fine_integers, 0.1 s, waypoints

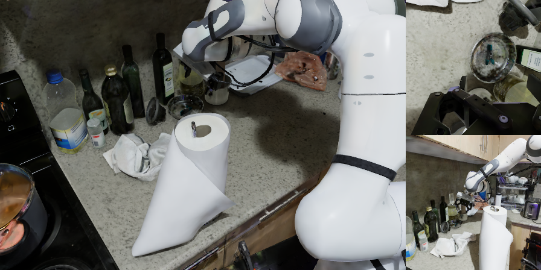R 731 -31 144, 28 15 -95, 86 40 31, 88. Camera -165 379 846, 66 -32 -69, -44 -90 0
73084,-3117,14427,15842,24963,4162,8760

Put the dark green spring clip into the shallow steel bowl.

72127,-2946,14820,15806,25188,4225,8755
